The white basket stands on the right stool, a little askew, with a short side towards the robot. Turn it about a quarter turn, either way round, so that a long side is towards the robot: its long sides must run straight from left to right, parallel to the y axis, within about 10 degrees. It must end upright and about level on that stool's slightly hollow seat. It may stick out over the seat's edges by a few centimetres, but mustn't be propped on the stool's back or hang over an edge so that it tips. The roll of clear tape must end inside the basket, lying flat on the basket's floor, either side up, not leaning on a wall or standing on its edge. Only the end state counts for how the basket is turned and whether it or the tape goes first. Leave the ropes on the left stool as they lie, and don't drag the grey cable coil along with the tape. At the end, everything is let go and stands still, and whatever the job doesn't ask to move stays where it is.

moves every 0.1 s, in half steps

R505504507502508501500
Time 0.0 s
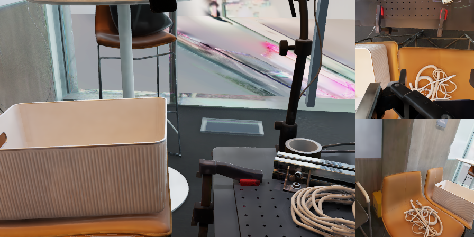C523 R500517350508597521499522402085e607430370

R510506515504518502500
R519518533508532502493
R525526550510542503493
R532536567511548504487
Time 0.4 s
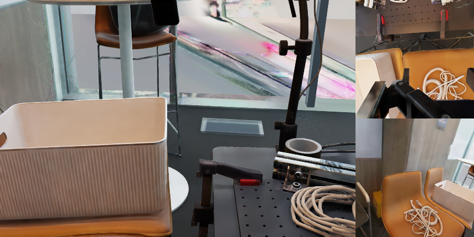C523 R503521353512597522485524404077e607430370

R537544579513550505491
R528532565512536507494
R528536565512534507491
R529538568513536509491
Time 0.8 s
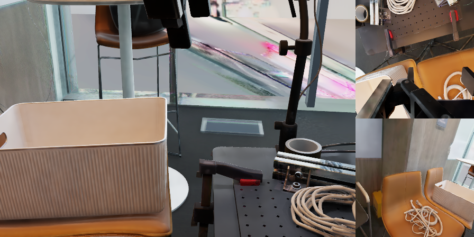C523 R507528362517595524467529410064e608430369

R526536562511532508493
R529540568513534509492
R531544572513536509491
R529538568513534509494
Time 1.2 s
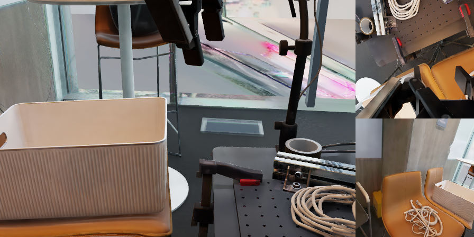C523 R512535371520594526452533419052e610430369

R532542570513534509493
R533544573515536510493
R531538565513532509495
R533540568513534509500
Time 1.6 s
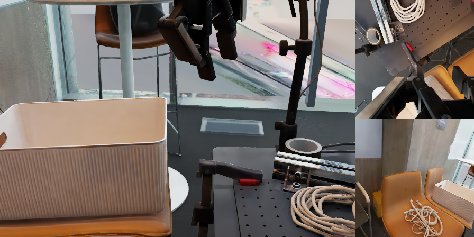C523 R517542379523593527438536430045e610431368

R534542571515538510500
R531536565513532509500
R534540567515534510500
R535542569515536510500
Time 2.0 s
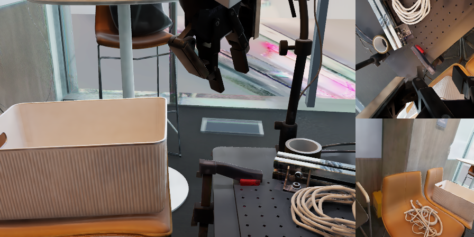C523 R522549388526592528426538444045e610431368

R531534560515532510500
R533538566515534510500
R535540569515536510500
R531536560513530509500
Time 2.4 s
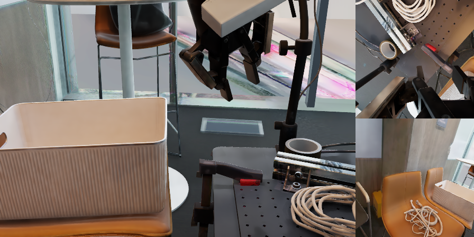C523 R527555396528591529417539460045e609431367

R534540564513532509500
R534544567515536510500
R530540557513532509500
R533544561513532509500
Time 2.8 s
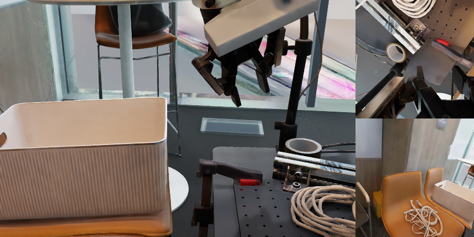C523 R533561404530591530410537476045e608430367

R536548563513536509500
R532544558511532508500
R535550560511532508500
R539552562511534508500
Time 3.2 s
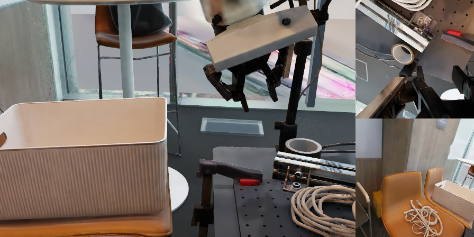C523 R538567413531590531406535494045e604430368

R538552560511532508500
R543554560511532508500
R544558561511532508500
R544556558510530510500
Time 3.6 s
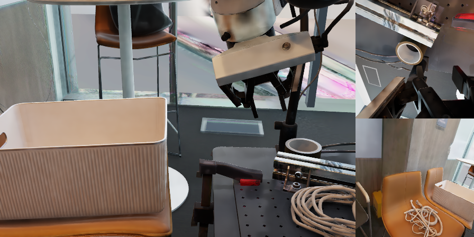C523 R545574421533589531406531511045e599430371

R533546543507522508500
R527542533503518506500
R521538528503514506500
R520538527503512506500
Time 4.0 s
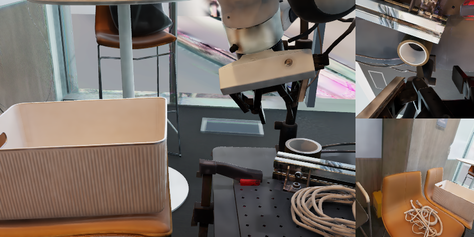C523 R550580426533589531406528520045e595430375

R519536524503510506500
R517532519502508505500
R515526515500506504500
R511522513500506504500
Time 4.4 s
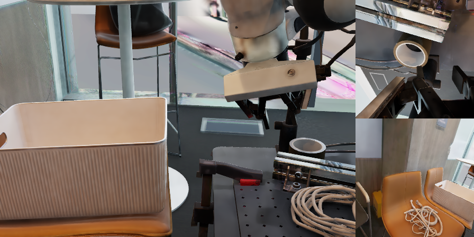C523 R552583429533589531406527523045e592430379

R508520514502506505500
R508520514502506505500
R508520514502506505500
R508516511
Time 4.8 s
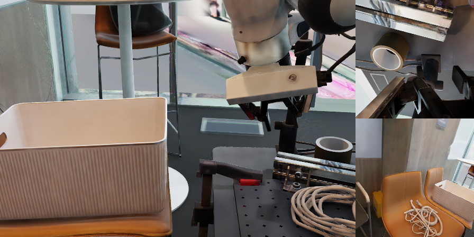C523 R554585430533589531407525525045e590430381

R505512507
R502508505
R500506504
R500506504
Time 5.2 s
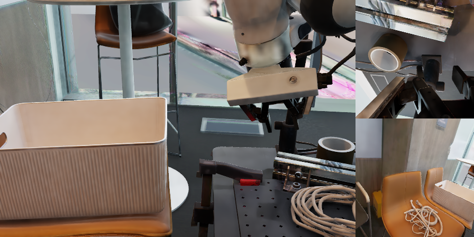C523 R554586431532589531407525526045e590430382

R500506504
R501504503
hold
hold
